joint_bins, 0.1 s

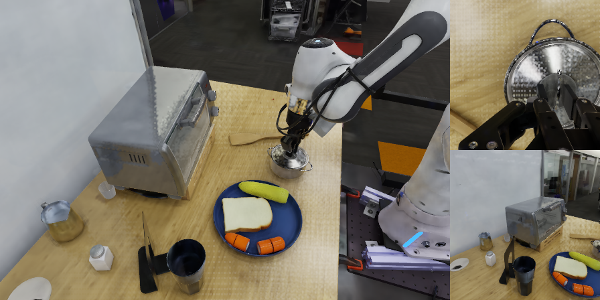R joints -11 -15 -7 -162 -3 149 9, 348 -106 75, 0 -1 -100, 42 91 -1, 24. Camera 365 550 653, 22 -70 -68, -95 -30 0

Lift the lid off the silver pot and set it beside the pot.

128 128 128 128 128 128 128 71
